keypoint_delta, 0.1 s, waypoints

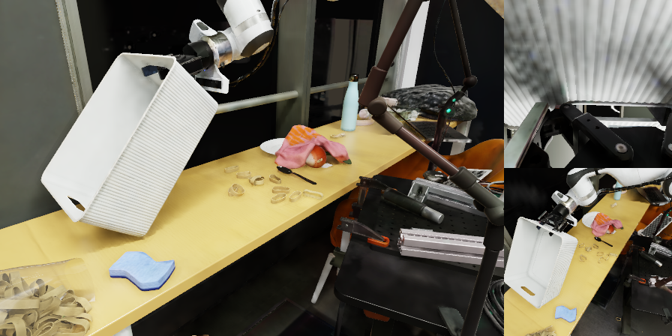R -239 89 812, -72 24 -65, 68 1 -74, 79. Camera 430, 0 38 93, 100 0 0

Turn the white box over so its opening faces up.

R513515512496503506508501493
